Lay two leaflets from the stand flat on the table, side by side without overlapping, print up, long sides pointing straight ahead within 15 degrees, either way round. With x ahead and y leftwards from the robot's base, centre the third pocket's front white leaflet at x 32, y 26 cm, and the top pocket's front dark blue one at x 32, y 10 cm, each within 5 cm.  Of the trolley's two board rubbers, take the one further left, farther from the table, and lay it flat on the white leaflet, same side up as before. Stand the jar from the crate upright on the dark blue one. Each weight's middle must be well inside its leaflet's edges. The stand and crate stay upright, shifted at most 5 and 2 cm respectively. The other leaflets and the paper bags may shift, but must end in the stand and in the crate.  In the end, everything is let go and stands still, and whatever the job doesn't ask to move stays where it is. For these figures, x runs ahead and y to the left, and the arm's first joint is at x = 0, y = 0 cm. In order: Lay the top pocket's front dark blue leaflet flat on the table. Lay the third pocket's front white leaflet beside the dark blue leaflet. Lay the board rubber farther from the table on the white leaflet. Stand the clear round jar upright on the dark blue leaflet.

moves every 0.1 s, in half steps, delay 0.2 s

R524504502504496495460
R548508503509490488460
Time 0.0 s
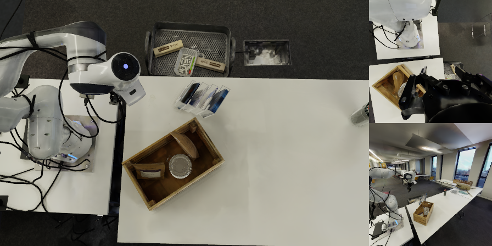C575 R440777357472593523511480597088e341713326

R575514506515484483460
R590516509518480481460
R591516511519480483467
R597514514521480481477
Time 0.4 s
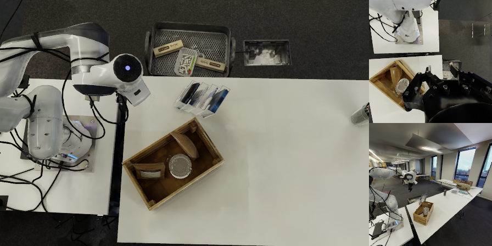C575 R446778357477594524506476597059e343712326

R602510518523478480487
R603508519524478479500
R605506518524478479500
R606508517524478479500
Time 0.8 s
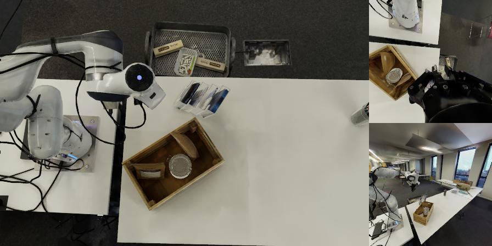C575 R461782358485594531491467594031e352708324

R606508517523478480500
R606508517521478479500
R609508517523478477500
R609508517523478477500
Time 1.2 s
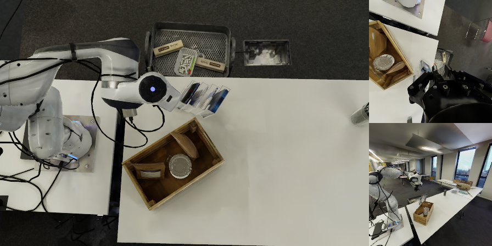C575 R473784359491592538479460590031e361705323

R611508516523478477500
R612510515521478479500
R612510515521478479500
R612510515520478477500
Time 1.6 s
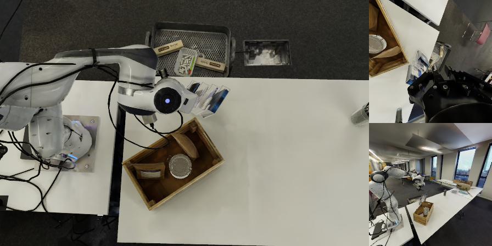C575 R487787360496588547465455582031e372703323

R615512515522478476500
R614512513522478476500
R615514512520478474500
R617518511519478473500
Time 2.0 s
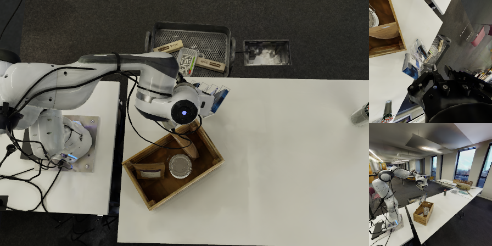C575 R501789362500583555452452573031e385703324

R613518512516480472500
R613526512515482471500
R611532510514482469500
R603532509512484470500
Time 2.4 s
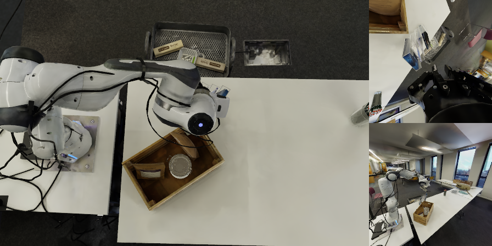C575 R515792363504578563439452563031e398705326

R593538506510488470500
R584536504507492470500
R571534501506494472500
R561526501506496475500
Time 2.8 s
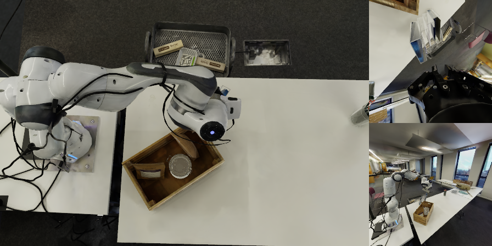C575 R527798365509573567429458556031e409708328

R547516502504496479500
R541510501502498483500
R537508499503498485500
R536506500503498485500
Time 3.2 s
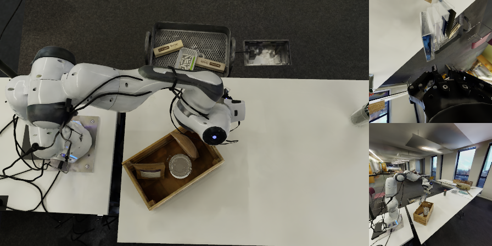C575 R534804365514571569423464553031e415710329

R533508500502500486500
R533508500502500486500
R533508500503500488500
R531506501503500488500
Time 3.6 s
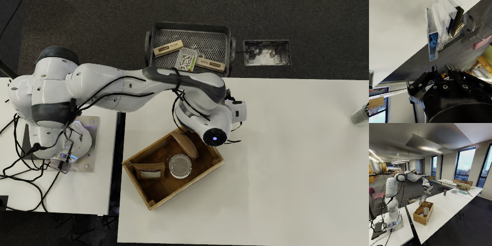C575 R536806365517570569421467552031e417711329

R527502499503500490500
R524498499503500490500
R522496499502500493500
R519494498502502493500
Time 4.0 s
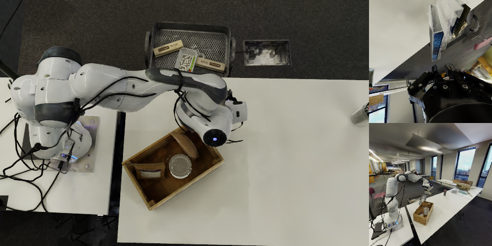C575 R538808365518569570420469551031e418712330

R519494498502502493500
R516494498502502493500
R513494497
R509498498
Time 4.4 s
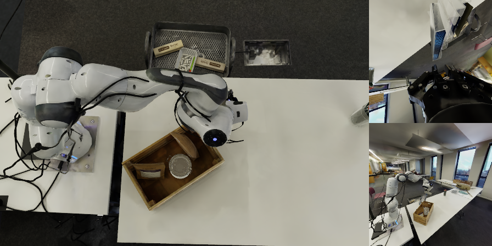C575 R539807365519569570419471551031e419712330

R504498499
R503500500
hold
hold
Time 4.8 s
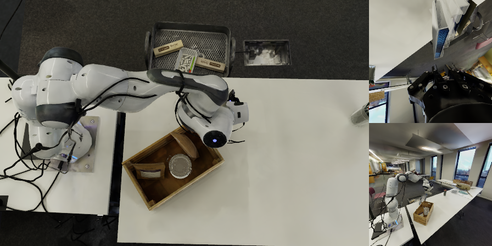C575 R540807365521568570419472551031e419712329

hold
hold
hold
hold
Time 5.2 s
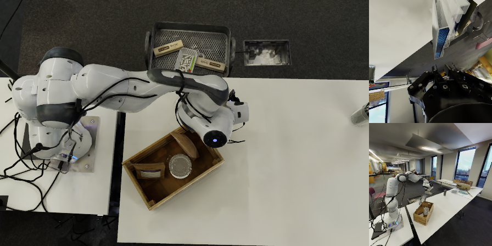C575 R541807365521568570419472551031e419712329

hold
hold
hold
hold
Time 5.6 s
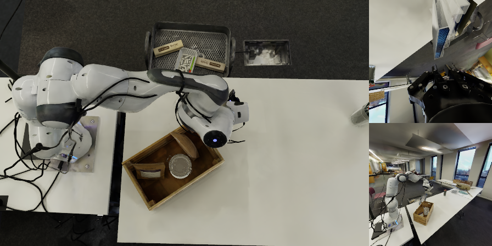C575 R541807365521568570419472551031e419712329

hold
hold
hold
hold
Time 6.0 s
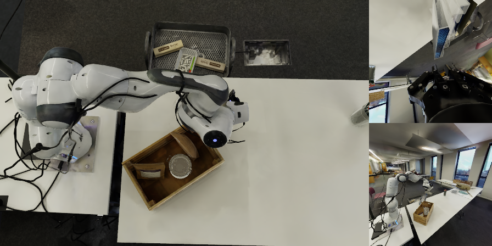C575 R541807365521568570419472551031e419712329

hold
hold
hold
hold
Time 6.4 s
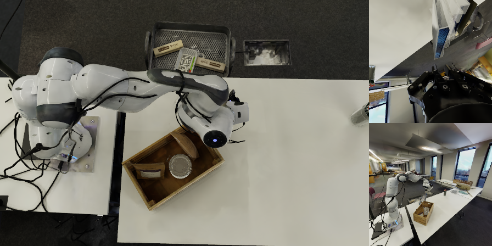C575 R541807365521568570419472551031e419712329

hold
hold
hold
hold
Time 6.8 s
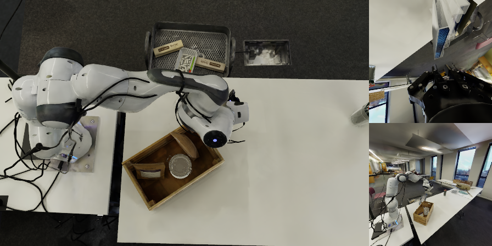C575 R541807365521568570419472551031e419712329

hold
hold
hold
hold
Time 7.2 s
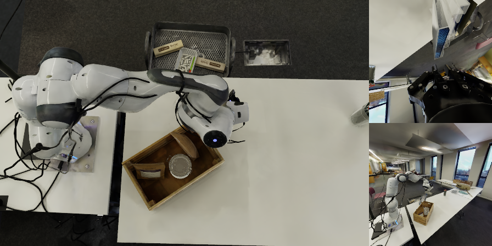C575 R541807365521568570419472551031e419712329

hold
hold
hold
hold
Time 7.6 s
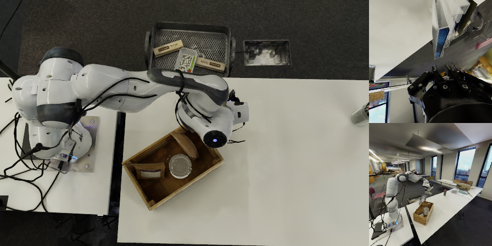C575 R541807365521568570419472551031e419712329

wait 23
R493510490
R487520480
R481530472
R477536467
R479538473
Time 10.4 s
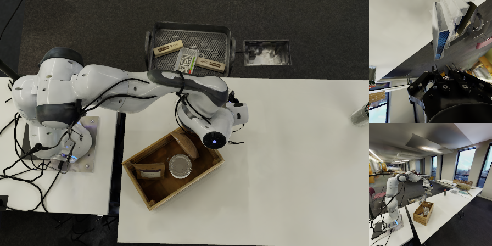C575 R540808364521568570420471552031e419712329

R481536479
R485536491
R490538497
R494540499
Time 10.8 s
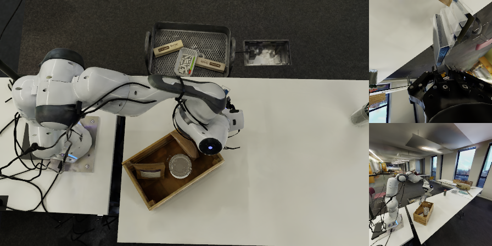C575 R537814360520569570420471552031e419712329

R497538502
R500532503
R504526502
R506524501
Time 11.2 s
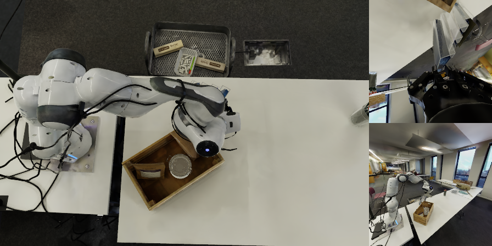C575 R535819360520568570420470552031e420713329

R509522498
R509518498
R512516496
R516514495
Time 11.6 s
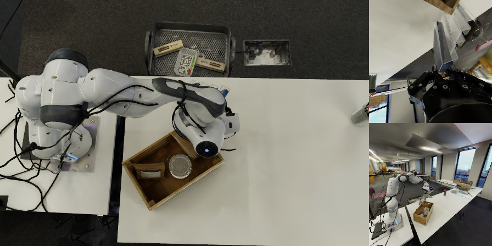C575 R535821360520568570420470552031e421713329

R516510495
R516508495
R518506497
R516504498
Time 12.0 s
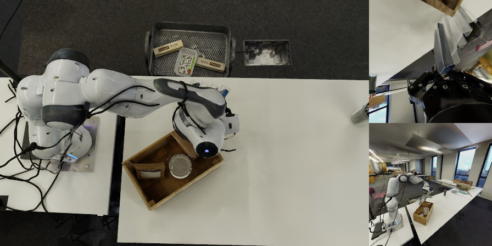C575 R535823360520569570420470552031e422714329

R514504499
R510504500
R506504498
R503502498
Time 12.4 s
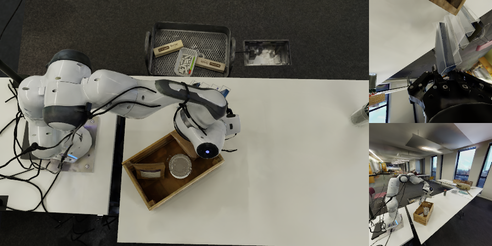C575 R536823360521568570419471551031e423714329

hold
hold
hold
R500494497
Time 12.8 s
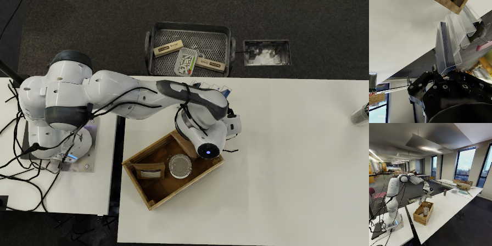C575 R537823359521568570419472551031e424715329

R502486496
R504476495
R506468495
R505460494
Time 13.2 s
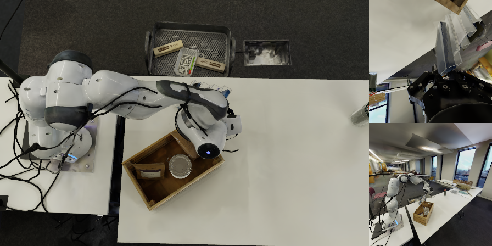C575 R537823359521568570419472551031e424715329

R504454492
R500450493
R497448492499498506500
R488456494500498507500
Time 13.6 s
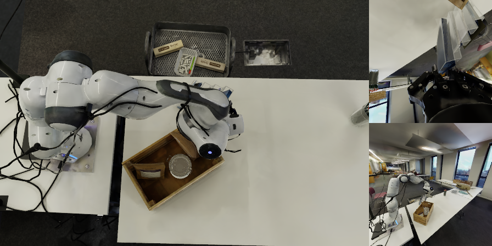C575 R540820359523567570419474552031e424715328

R484466495500498507500
R479474496500498510500
R478478497500498510500
R478480497499498508500
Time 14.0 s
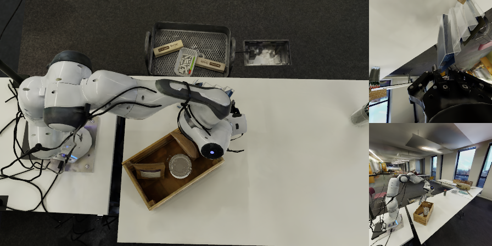C575 R542817358524567570419475552031e423715328

R479480499499498508500
R482480499499498506500
R486484498
R490492500
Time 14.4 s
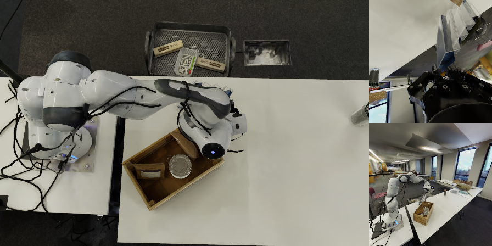C575 R540816358522568570419473552031e423714328

R493500500
R494506502
R494508502
R497508502
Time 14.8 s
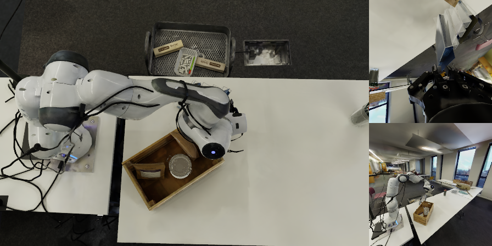C575 R539813358521568570419472551031e421713328

R497506502
hold
hold
hold
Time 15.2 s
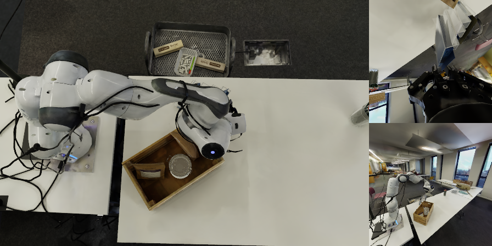C575 R539814358520568570419471551031e421713328

hold
R503500498
R503500498
hold
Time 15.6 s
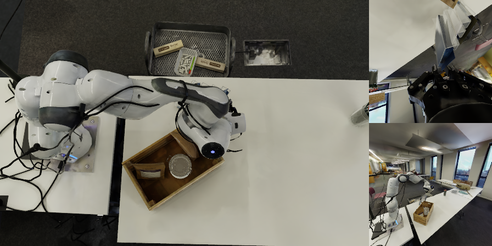C575 R539814358520568570419471551031e421713328

hold
hold
hold
hold
